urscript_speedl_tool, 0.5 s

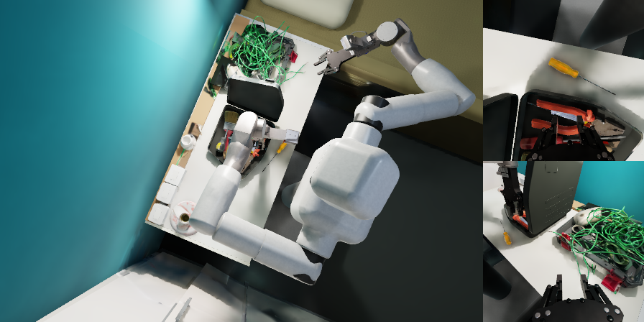R 296 1260 509, -82 50 -29, -33 0 94, 30. L 83 1319 238, 20 98 -3, -16 0 -99, 31. Camera 1397, 0 99 12, 100 0 0

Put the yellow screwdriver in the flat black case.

speedl(in_tool([0.000, 0.000, 0.000, 0.00, 0.00, 0.00]), a=5) # right
rq_move(148) # right
speedl(in_tool([0.067, 0.022, 0.017, 0.32, 0.33, -1.04]), a=5) # left
rq_move(137) # left
